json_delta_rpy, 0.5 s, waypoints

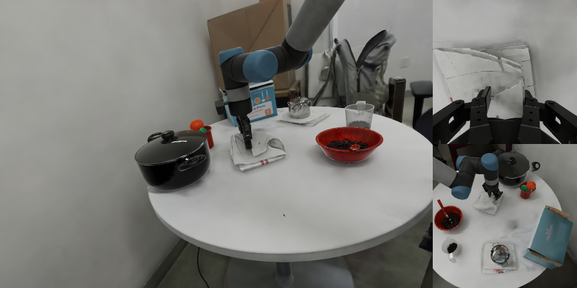R 717 -13 52, -1 0 -100, 82 -58 -1, 39. Camera 221 449 361, 76 -51 -40, -62 -75 -22

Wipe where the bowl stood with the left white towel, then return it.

{"arm": {"position": {"x": -20.2, "y": 25.4, "z": 3.6}, "rotation": {"roll": -0.1, "pitch": -0.3, "yaw": 0.0}, "grip": 0.46}}
